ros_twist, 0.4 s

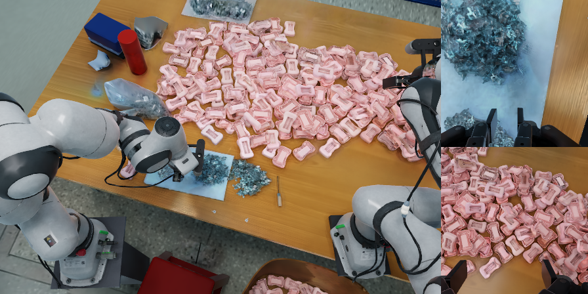R 348 -530 407, 47 1 -88, 1 -100 0, 90. L 227 146 62, 0 -1 -100, -99 10 0, 28. Camera -227 12 1225, 43 -1 -90, -3 -100 0

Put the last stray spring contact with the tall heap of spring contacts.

right_twist: {linear: {x: 0.000, y: 0.000, z: 0.000}, angular: {x: 0.00, y: 0.00, z: 0.00}}
right_gripper: {position: 0.090}
left_twist: {linear: {x: -0.100, y: -0.085, z: 0.002}, angular: {x: 0.01, y: 0.01, z: -0.10}}
left_gripper: {position: 0.028}
